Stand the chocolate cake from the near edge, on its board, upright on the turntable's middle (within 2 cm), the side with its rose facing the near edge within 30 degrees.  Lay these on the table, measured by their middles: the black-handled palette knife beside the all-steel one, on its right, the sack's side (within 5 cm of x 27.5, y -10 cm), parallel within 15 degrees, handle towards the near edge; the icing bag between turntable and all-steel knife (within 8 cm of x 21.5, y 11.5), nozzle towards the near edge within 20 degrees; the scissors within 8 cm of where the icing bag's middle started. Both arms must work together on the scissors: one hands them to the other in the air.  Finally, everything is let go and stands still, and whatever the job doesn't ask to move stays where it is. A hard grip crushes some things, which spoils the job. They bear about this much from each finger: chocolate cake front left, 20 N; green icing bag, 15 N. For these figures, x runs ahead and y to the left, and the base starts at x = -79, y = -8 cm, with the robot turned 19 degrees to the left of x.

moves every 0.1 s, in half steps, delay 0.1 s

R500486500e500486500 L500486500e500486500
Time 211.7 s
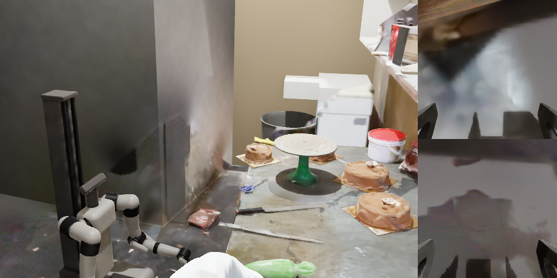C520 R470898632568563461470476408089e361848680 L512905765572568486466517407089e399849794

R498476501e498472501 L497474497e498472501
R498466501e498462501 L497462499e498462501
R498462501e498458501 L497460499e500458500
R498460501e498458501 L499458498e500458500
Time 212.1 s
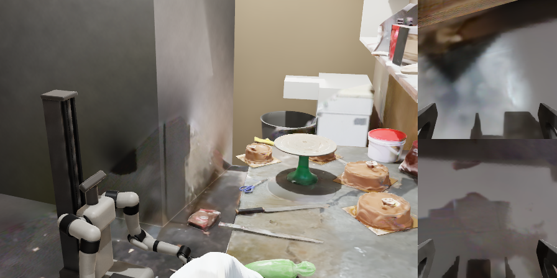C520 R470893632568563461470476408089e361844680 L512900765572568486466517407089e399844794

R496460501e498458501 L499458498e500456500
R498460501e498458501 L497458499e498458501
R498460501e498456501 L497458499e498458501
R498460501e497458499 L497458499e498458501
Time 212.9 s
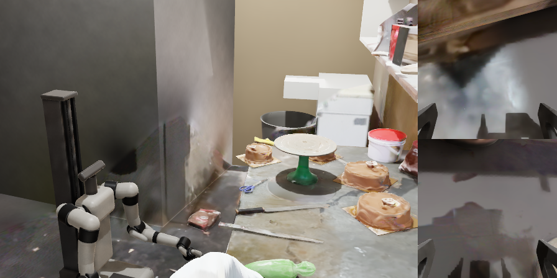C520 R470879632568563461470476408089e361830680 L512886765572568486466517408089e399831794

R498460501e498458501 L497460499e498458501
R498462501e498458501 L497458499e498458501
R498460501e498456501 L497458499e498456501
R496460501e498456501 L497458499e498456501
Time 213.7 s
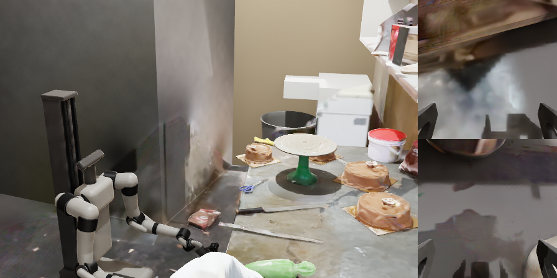C520 R470865632568563461470476408089e361816680 L512872765572568486466517408089e399816794

R498460501e498458501 L497458499e498458501
R496462501e498456501 L499458498e498456501
R496460501e498456501 L497458499e500456500
R498460501e498458501 L497458497e498456501
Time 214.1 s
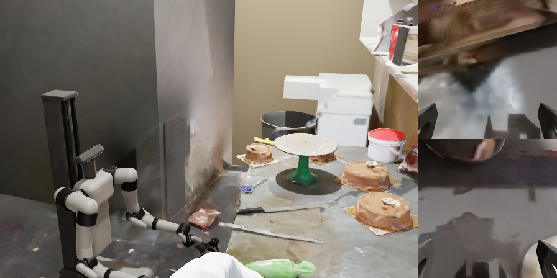C520 R470858632568563461470476408089e361809680 L512865765572568486466517408089e399810794

R498460501e500458500 L497458497e498458501
R498462501e498458501 L499458498e498458501
R498462501e498458501 L499458498e498458501
R498460501e498458501 L499456498e498456501
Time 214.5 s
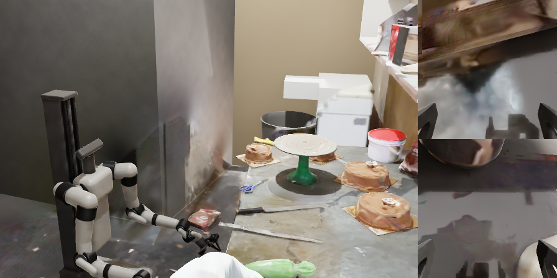C520 R470851632568563461470476408089e361802680 L512858765572568486466517408089e399803794

R496460501e498456501 L499456496e498456501
R498460501e498456501 L499456496e498456501
R498460501e498458501 L497458499e498458501
R498460501e498458501 L497458499e498458501
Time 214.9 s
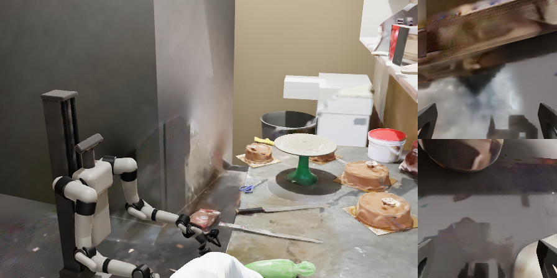C520 R470844632568563461470476408089e361795680 L512851765572568486466517408089e399796794

R498460501e498458501 L499458496e500458500
R496460501e498456501 L499458498e500456500
R496460501e498456501 L499456498e498456501
R498460501e498456501 L497458499e498456501
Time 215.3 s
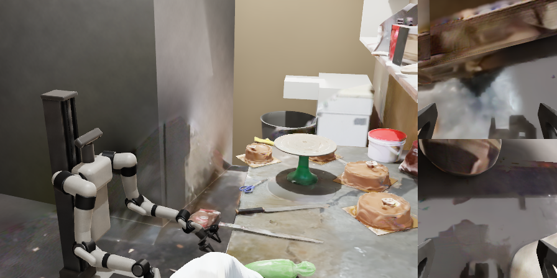C520 R470837632568563461470476408089e361788680 L512844766572568486466517408089e399789794

R498460501e500458500 L497458499e498458501
R498460501e498458501 L497458499e498458501
R498460501e498458501 L499458496e500458500
R498462501e498458501 L499458496e500458500
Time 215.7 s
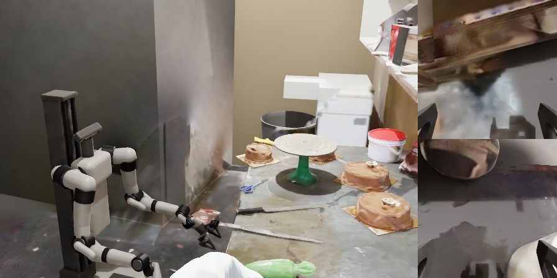C520 R470830632568563461470476408089e361781680 L512837766572568486466517408089e399782794

R496462501e498458501 L499456498e498458501
R496460501e498456501 L499456498e498456501
R498460501e498456501 L499456496e498456501
R498460501e500456500 L499456496e498456501
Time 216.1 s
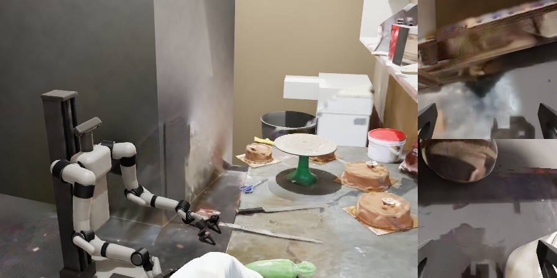C520 R470823632568563461470476408089e361774680 L512830766572568486466517408089e399775794

R498460501e498458501 L499458498e498458501
R498460501e498458501 L499458498e498458501
R496462501e498458501 L497458497e498458501
R496462501e498456501 L497458497e498456501
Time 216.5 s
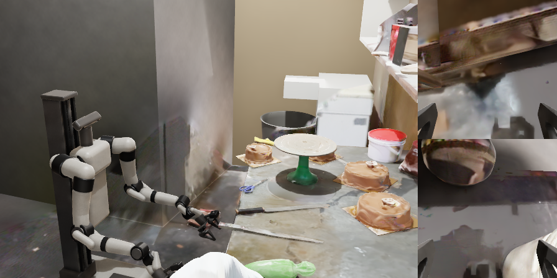C520 R470816632568563461470476408089e361767680 L512823766572568486466517408089e399768794

R498460501e498456501 L499458496e498456501
R498460501e500458500 L497458499e500458500
R498460501e498458501 L497458499e498458501
R498460501e498458501 L497458499e498458501
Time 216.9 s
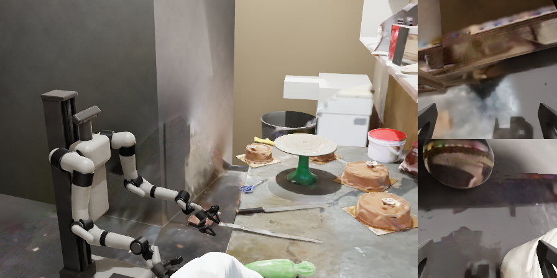C520 R470809632568563461470476408089e361760680 L512816766572568486466517408089e399761794

R496460501e498458501 L499458496e500456500
R498460501e498458501 L499458496e500456500
R498460501e497456499 L499456498e500456500
R498460501e497458499 L498458501e498458501
